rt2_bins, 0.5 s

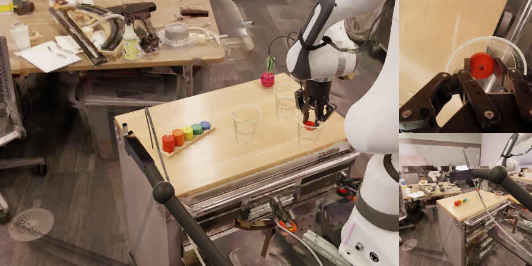R 428 -130 89, 2 0 -100, -94 -35 -2, 36. Camera -492 669 913, 73 -34 -59, -42 -91 0

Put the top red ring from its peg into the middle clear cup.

0 124 129 125 129 134 128 109
